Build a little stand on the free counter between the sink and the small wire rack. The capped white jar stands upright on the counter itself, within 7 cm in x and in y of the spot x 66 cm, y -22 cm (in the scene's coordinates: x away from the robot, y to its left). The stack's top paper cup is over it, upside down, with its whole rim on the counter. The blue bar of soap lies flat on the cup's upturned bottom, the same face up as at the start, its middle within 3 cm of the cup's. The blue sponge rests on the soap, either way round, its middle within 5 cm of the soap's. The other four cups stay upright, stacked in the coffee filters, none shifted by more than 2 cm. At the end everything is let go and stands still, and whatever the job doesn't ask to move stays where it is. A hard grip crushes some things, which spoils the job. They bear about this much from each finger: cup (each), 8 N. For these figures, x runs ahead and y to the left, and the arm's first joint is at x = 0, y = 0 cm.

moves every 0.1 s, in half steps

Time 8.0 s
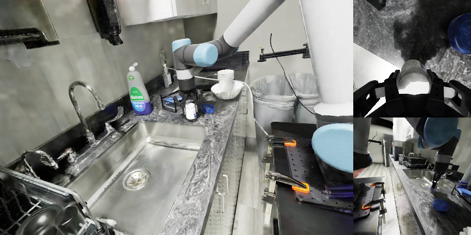C528 R506596439501600499599499516045

R497484506
R497488506
R499492504
R499496501
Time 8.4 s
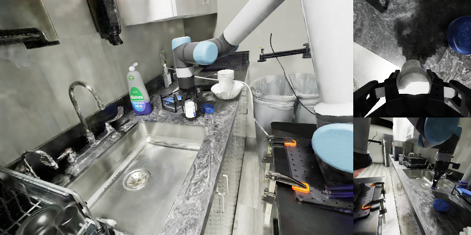C528 R505594440500600500599500516045

hold
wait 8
R497504506
R492504511
R472506535
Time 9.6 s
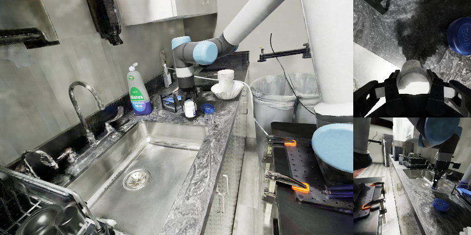C528 R505594440500600500599500516045

R455508559
R441512576
R431518586
R442526572
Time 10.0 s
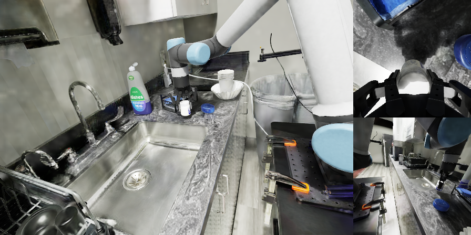C528 R499595448500600500599500516045

R454532556
R471532536
R483530520
R490524510
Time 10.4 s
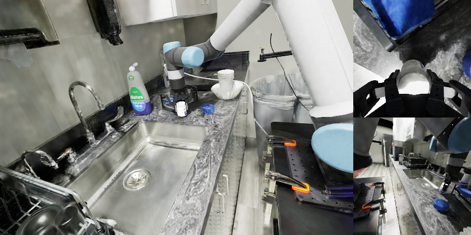C528 R495598454500600500599500515045

R494518506
R496510501
R496506501
R497504500500500500520
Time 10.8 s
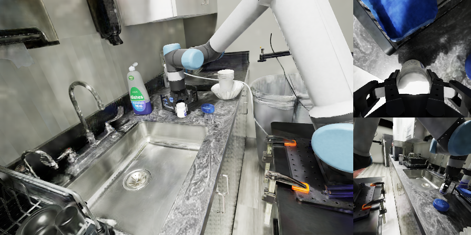C528 R494600454500600500599500515045

R497502500500500500520
R499500501500500500520
R499500501500500500520
R499500501500500500520
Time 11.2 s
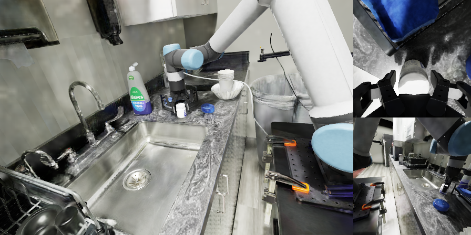C528 R494600454500600500599500515060

R500500500500500500505
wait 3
R500494500
R500486500
R501458501
R503430503
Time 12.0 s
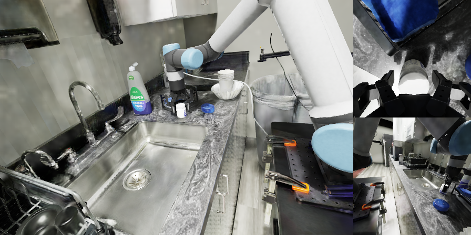C528 R494599454501600499599500515065

R509386508501500501485
R514350514501500501485
R529322522501500501485
R539304529
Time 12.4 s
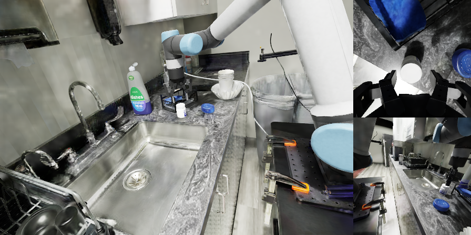C528 R496584455500600499599500515053

R565318545501500501493
R586338558
R619380578
R643416596
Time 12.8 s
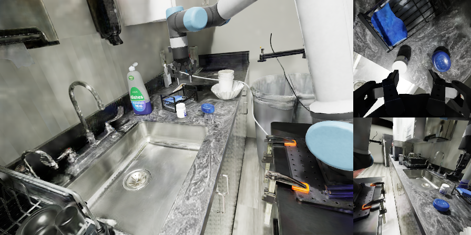C528 R505565462500600499599500515050

R663448610
R676468619
R685480625
R691488625
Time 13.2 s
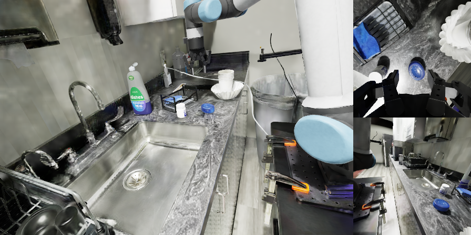C528 R525561476500600500599500515050

R692492623
R692494623
R679494617
R666496607
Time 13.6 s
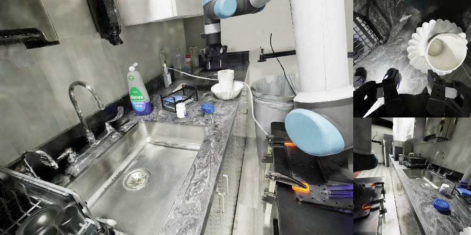C528 R547560491500600500599500515050

R630498584
R597500560
R563500538
R537500522
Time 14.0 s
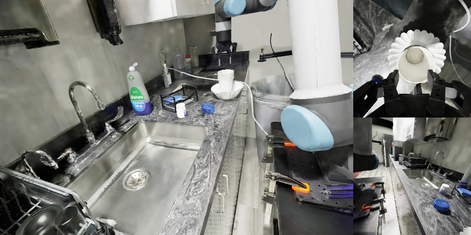C528 R560560499500600500599500515050

R519500512
R510500507
R504500504
hold
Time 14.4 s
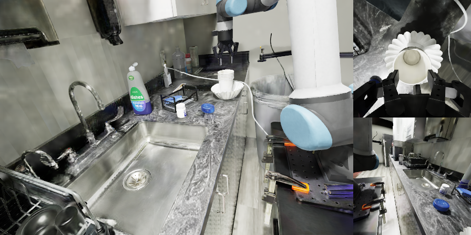C528 R562560501500600500599500515050

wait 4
R499504499
R499510499
R497526497
R496542496
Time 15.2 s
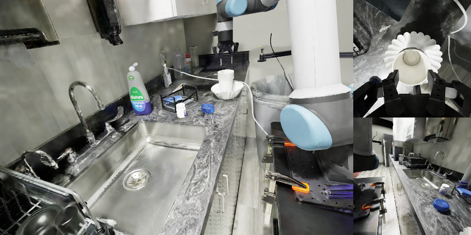C528 R562561501500600500599500515050

R496556496
R496564496
R497560494
R497556494
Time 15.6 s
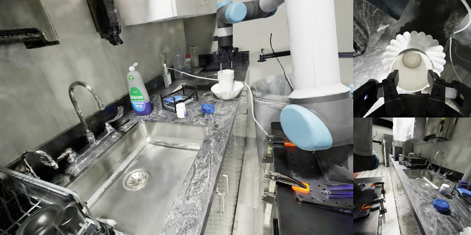C528 R562568501500600500599500515050

R497542494
R499532496
R499522496
R499514496
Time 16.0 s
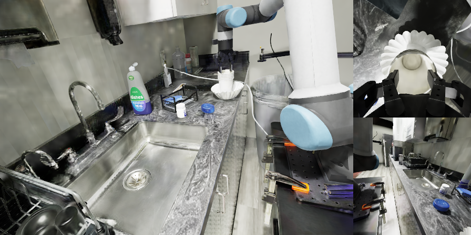C528 R562571501500600500599500515050

R499510496499500499516
R499506496499500499516
R497504497500500500516
R497502497500500500516
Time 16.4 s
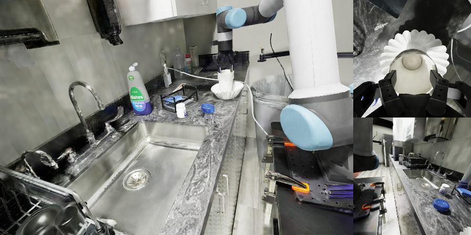C528 R562572500500600500599500515062

R499500499500500500508
hold
R500494500
R500490500
R501466501
R500442503
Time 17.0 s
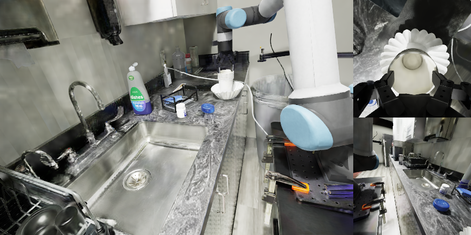C528 R561572500500600499599500515066

R500398503
R500362506
R500344503
R501334501
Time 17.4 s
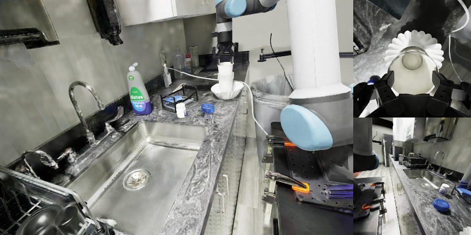C528 R561559500500600499599500515066

R501362501
R500390500
R500424500
R500450500
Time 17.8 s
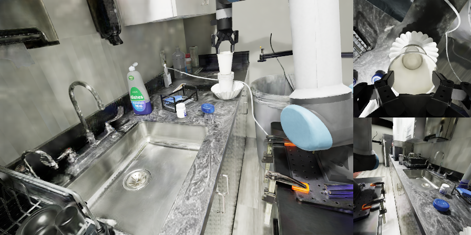C528 R561547500500600499599500515066

R501466501
R501476501
R501484501
R501490501
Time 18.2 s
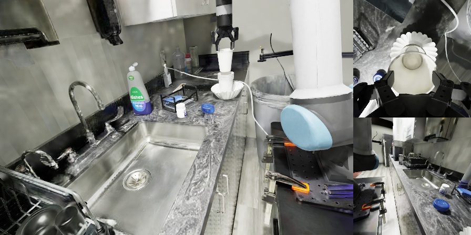C528 R561544500500600499599500515066

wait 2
R501504501
R501504501
R500506500
R500506500
R500506500
R501506499
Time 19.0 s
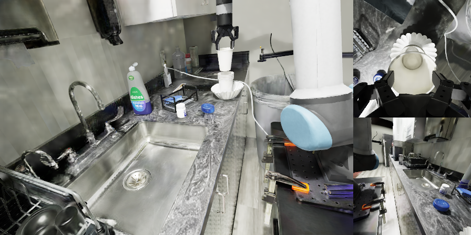C528 R561543500500600500599500516066

R501504499
R501504499
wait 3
R496496499
R494490497
R474478484
R454466473
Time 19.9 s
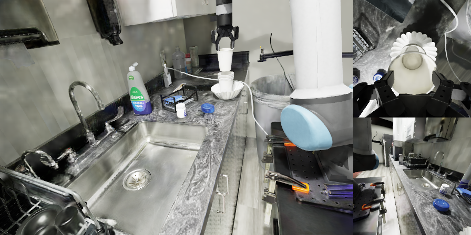C528 R561543499500600500599500516066

R420466448
R390466427
R365472409
R349480397
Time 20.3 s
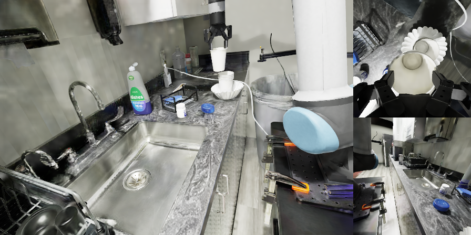C528 R551540494500600499599500516066

R338486389
R334490385
R334492382
R334494382
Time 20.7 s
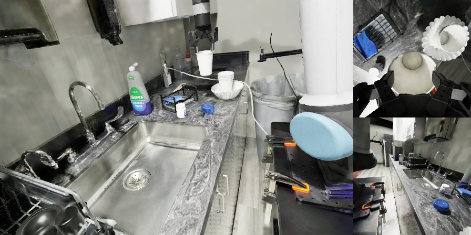C528 R530539479500600499599500516066

R339510384
R344526389
R354558395
R361586402
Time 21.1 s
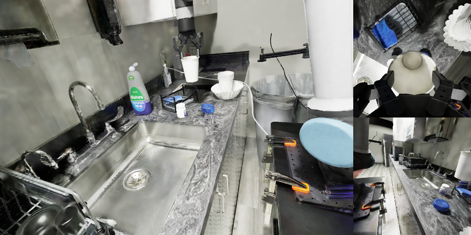C528 R511542466500600500599500516066

R378606413
R391616423
R418612441
R440602456
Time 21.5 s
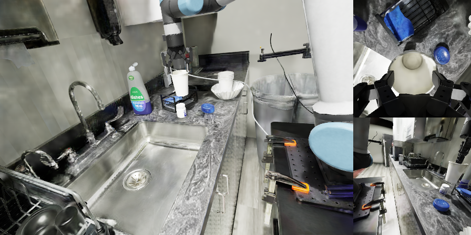C528 R498555457500600500599500516066

R463584472
R477566483
R487546490
R494530494
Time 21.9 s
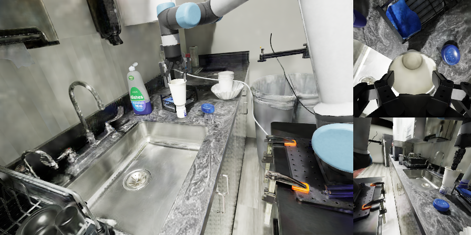C528 R495563454500600500599500516066

R496518496
R497510497
R497506497
R497502500
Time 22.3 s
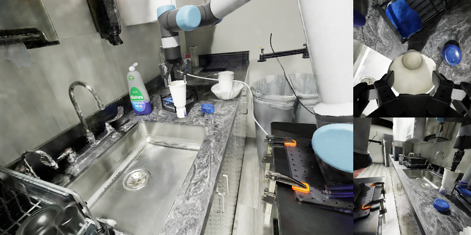C528 R494565454500600500599500516066

R497494500500500500493
R497488500500500500493
R499480499500500500493
R499474501
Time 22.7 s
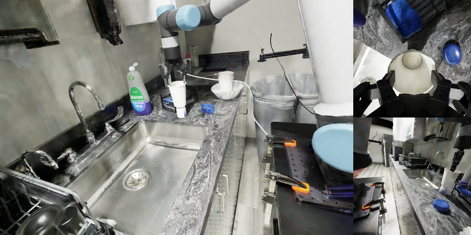C528 R494565454500600500599500516060

R499476501
R499476501
R499480501
R500500500
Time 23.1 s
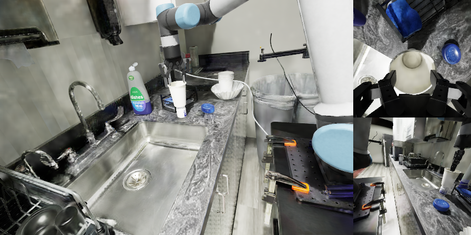C528 R494564453501600499599499516059

R500500500500500500500
hold
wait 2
R503492497
R503486494
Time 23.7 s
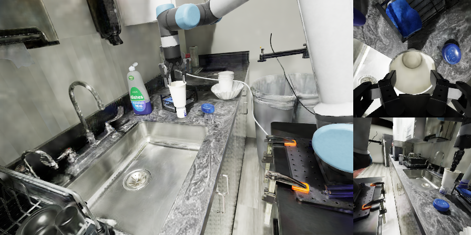C528 R494564453501600499599499516059

R509478470494494503515
R514470445490488504515
R505488394472468518515
R496508349455448529515
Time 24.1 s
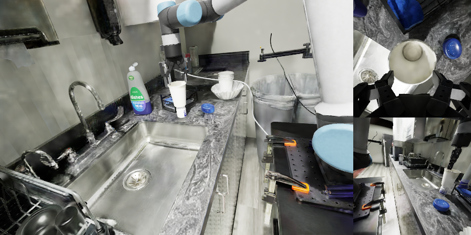C528 R495562449500600496598501519066

R473528303439426552507
R454542270425410572500
R436530255423406598500
R424514250422408619500
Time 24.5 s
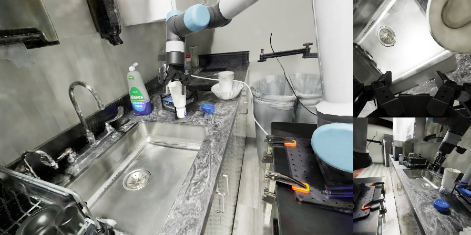C528 R490568421481590461580537547073

R418482271434422641500
R412454294442440658500
R413430342460468669500
R416412383472494673500
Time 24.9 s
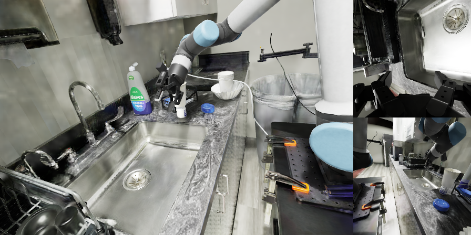C528 R480565394451553431526585546073

R425408442494526668500
R435410490506552661500
R455426526515564634500
R476446551525572604500
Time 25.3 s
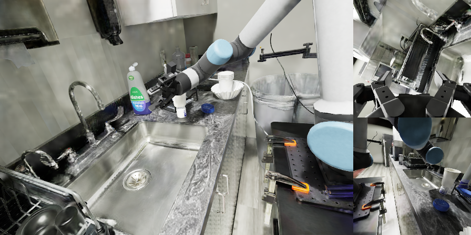C528 R471555389421508439474586544073

R492462581534588591500
R515494617551612574500
R537518649562634562500
R576554672577650535500
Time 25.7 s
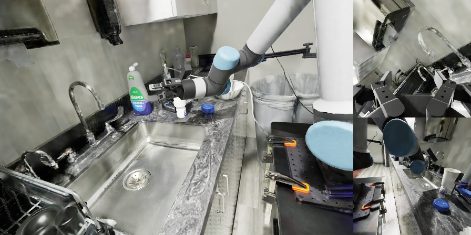C528 R471552398407485467467570563073

R611584684584662511500
R651616675586660477500
R682638663584656453500
R688646639572640433500
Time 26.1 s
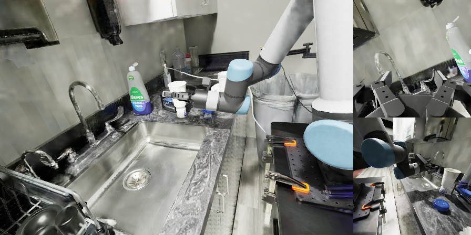C528 R483562419405482526516543589073

R688646619561626422500
R635630610542604430500
R584614606527586440500
R525594601515566459500
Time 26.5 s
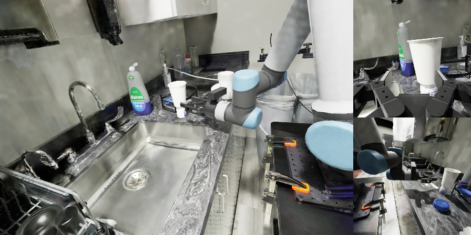C528 R502579434426495567567510574073

R481576595508552474500
R466554576504536487500
R462538557503524494500
R472522537503514497500
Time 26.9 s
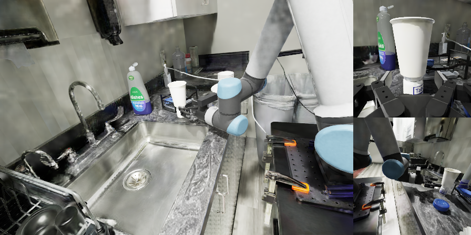C528 R501588444441500581581501559073

R482512522501508499500
R490504513
R496502507
R497500506
